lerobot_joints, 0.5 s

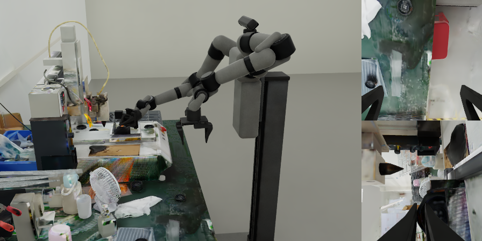R joints -23 24 -23 -68 108 40 -16, 588 -57 233, 59 80 -11, -5 -10 -99, 9. L joints -65 101 -75 -129 -1 19 -64, 280 357 313, -4 2 -100, -100 -4 4, 89. Camera 472 1804 931, -9 -94 -34, -100 9 0
{"right_j1.pos": -22.7, "right_j2.pos": 23.9, "right_j3.pos": -23.5, "right_j4.pos": -68.2, "right_j5.pos": 108.2, "right_j6.pos": 40.3, "right_j7.pos": -15.7, "right_grip.pos": 10, "left_j1.pos": -64.5, "left_j2.pos": 101.3, "left_j3.pos": -75.1, "left_j4.pos": -128.7, "left_j5.pos": -1.3, "left_j6.pos": 18.5, "left_j7.pos": -63.8, "left_grip.pos": 99}

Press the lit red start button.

{"right_j1.pos": -18.2, "right_j2.pos": 34.4, "right_j3.pos": -23.2, "right_j4.pos": -80.1, "right_j5.pos": 113.0, "right_j6.pos": 39.5, "right_j7.pos": -12.9, "right_grip.pos": 28, "left_j1.pos": -64.5, "left_j2.pos": 101.3, "left_j3.pos": -75.1, "left_j4.pos": -128.7, "left_j5.pos": -1.3, "left_j6.pos": 18.5, "left_j7.pos": -63.8, "left_grip.pos": 99}
